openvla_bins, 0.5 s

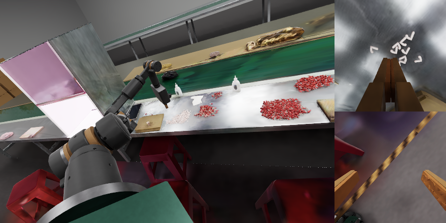R 743 683 182, 69 41 59, 44 42 -80, 72. L -5 -31 987, 34 75 57, 42 42 -81, 0. Base. Head 63 49. Camera 545, -34 -75 -56

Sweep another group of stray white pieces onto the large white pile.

128 128 128 128 128 128 255 148 147 91 128 128 128 0 128 128 128 128 128
